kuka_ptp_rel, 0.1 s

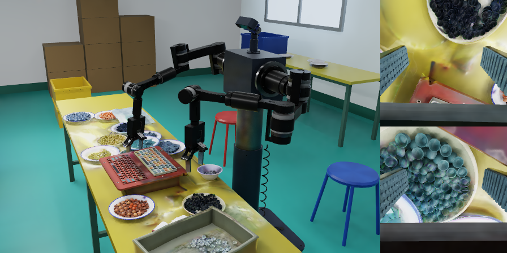R joints -10 95 -22 78 79 -94, 582 -202 60, 9 -10 -99, 83 55 2, 83. L joints -1 46 -90 89 -91 9, 409 264 153, 0 1 -100, 83 56 0, 83. Camera 945 1677 899, -32 -88 -34, -94 34 0

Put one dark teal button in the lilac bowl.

R: PTP_REL {A1 -0.02, A2 -0.18, A3 0.00, A4 0.11, A5 -0.08, A6 -0.08}
R: GRIP(84.4)
L: GRIP(84.4)
